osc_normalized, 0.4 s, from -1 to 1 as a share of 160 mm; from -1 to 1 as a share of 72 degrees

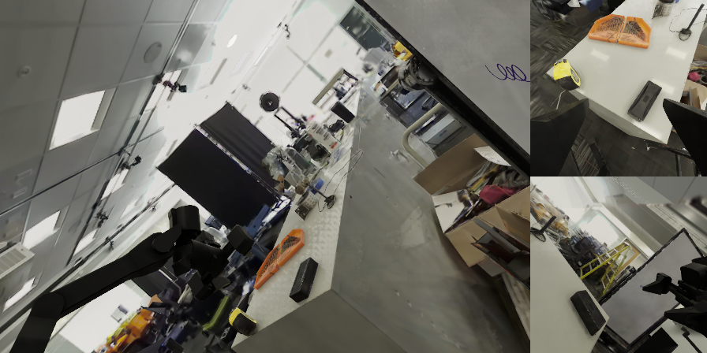R 364 206 189, 41 58 -71, 82 -58 0, 86. Camera 152 -529 342, 54 84 -7, 52 -40 -76

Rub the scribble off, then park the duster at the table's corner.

[0.117, 0.000, -0.249, -0.026, 0.053, -0.161, -0.99]
